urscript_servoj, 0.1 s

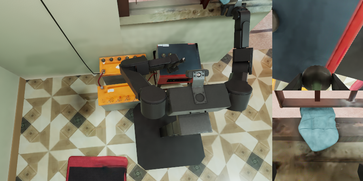R joints -47 35 11 -76 -37 -1 57, 647 -401 938, 89 0 -47, 0 -100 1, 99. L joints 52 -17 -87 100 54 10 -87, 331 -4 670, 0 -1 -100, -95 -32 0, 35. Camera -165 293 1837, 29 -2 -96, -8 -100 0
servoj([-0.8211, 0.6186, 0.1956, -1.3232, -0.6394, -0.0130, 0.9938]) # right
rq_move(3) # right
servoj([0.9163, -0.3020, -1.5196, 1.7367, 0.9405, 0.1827, -1.5164]) # left
rq_move(165) # left

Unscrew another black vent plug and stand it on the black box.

rq_move(1) # right
servoj([0.9497, -0.2429, -1.5609, 1.6636, 0.9828, 0.1938, -1.4848]) # left
rq_move(174) # left
